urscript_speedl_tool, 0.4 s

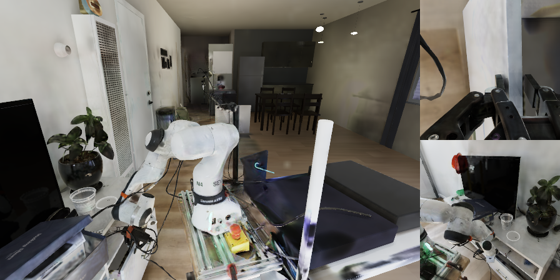R -438 968 899, -31 93 -18, -95 -30 11, 30. Camera 1247, 0 33 95, 100 0 0

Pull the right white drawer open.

speedl(in_tool([0.000, -0.087, -0.028, 0.29, -0.03, -0.01]), a=5)
rq_move(168)
